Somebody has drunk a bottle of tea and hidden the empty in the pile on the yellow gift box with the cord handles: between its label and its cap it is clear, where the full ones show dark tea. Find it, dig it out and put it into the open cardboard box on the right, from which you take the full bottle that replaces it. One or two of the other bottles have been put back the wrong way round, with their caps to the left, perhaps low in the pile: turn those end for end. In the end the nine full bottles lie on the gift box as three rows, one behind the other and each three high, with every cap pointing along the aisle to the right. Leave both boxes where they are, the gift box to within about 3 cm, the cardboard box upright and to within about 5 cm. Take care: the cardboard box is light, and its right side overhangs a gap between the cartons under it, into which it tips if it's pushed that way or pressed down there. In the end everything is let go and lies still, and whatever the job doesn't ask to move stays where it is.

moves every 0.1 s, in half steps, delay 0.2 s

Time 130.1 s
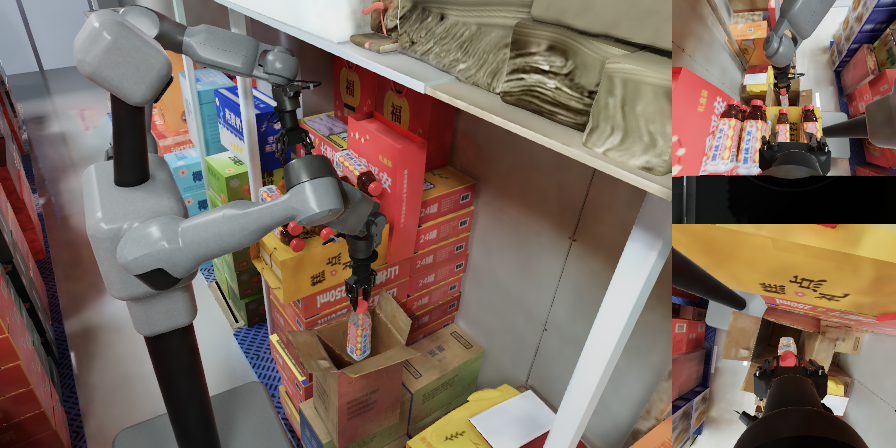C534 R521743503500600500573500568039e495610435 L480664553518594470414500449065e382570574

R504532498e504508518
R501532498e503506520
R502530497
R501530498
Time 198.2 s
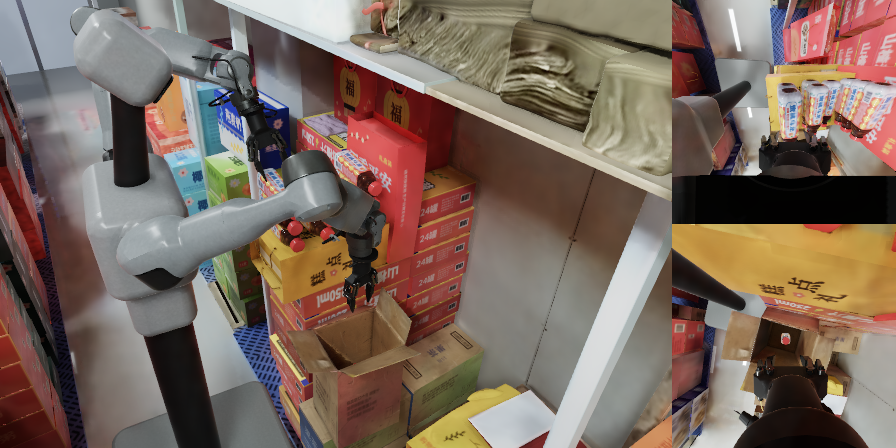C534 R521742503500600501574500568062e494609436 L464661545530592475586485550066e354571576

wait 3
L499514502
L499524502
L498532503
L499532504
L498522503
L499522502
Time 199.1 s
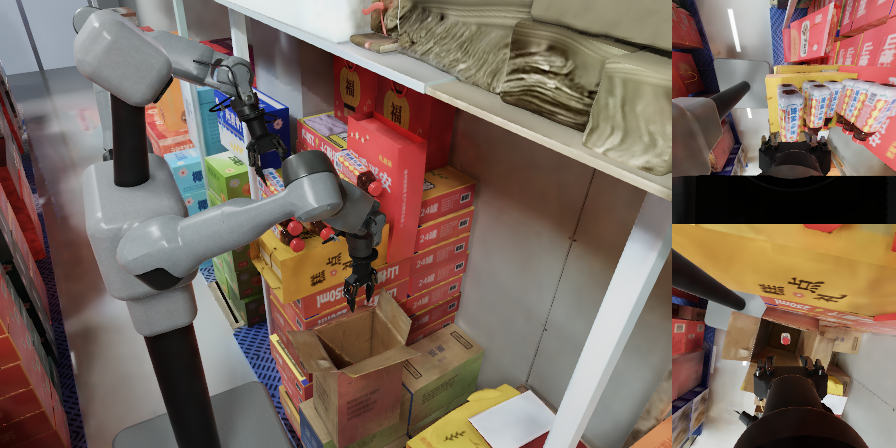C534 R521742503500600501574500568062e494609436 L465666546531592476585485550066e355571576

L500526503
L499530502
L499522502
L499518502
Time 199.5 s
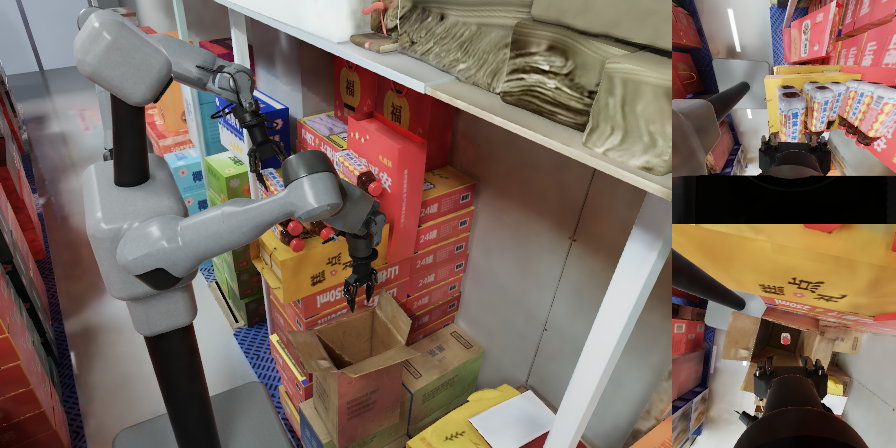C534 R521742503500600501574500568062e494609436 L465670546531592476585485550066e357572578

L502518501
L500512500499502502472
L499504502499502502472
L499500502498500499480
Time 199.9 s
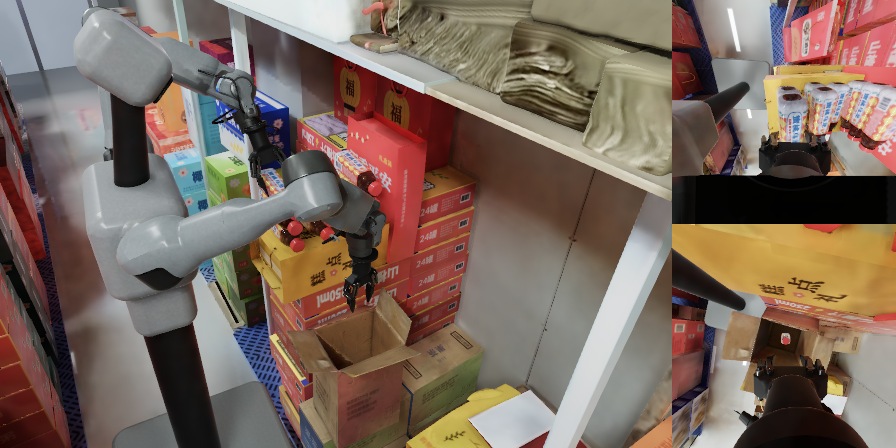C534 R521742503500600501574500568062e494609436 L465673546530592476585485550066e358572579

L499500502498500499480
L499502502500500500480
L499484502
L499464502
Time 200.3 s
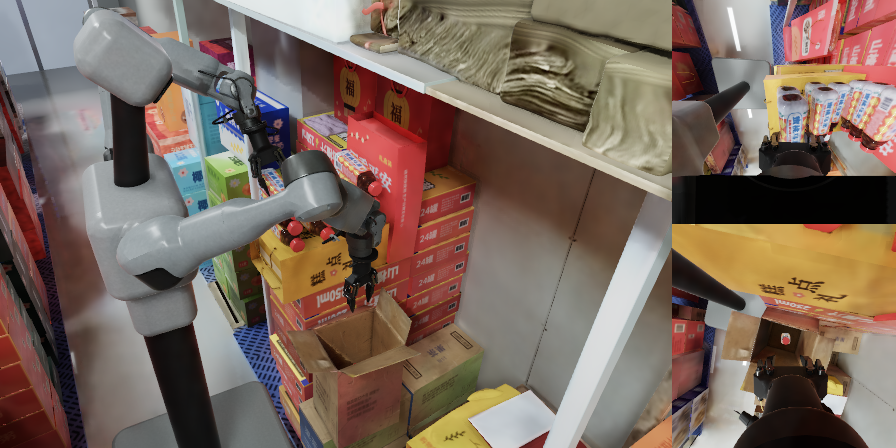C534 R521742503500600501574500568062e494609436 L465674546530592475586485549058e358573579

L506448502
L513440502
L512460501
L510480503
